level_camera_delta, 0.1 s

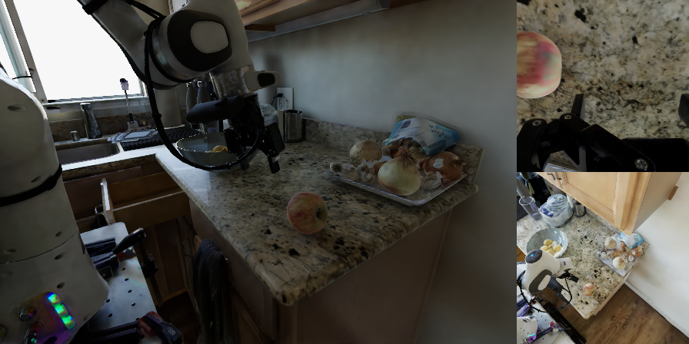R -4 205 528, 22 98 0, -73 16 67, 88. Camera 305, -2 37 93, 100 4 0

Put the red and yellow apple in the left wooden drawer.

R555492435505510505500
